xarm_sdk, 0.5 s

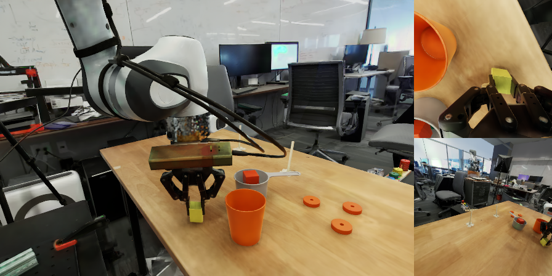R 403 27 30, 1 0 -100, -83 55 -1, 28. Camera 207 -354 326, 50 81 -30, 84 -54 -6
arm.set_servo_cartesian([402.8, 26.5, 29.8, -179.6, 0.4, -123.4])
arm.set_gripper_position(274)

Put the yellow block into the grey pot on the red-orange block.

arm.set_servo_cartesian([479.0, 20.9, 105.8, -179.9, -0.1, -122.8])
arm.set_gripper_position(0)
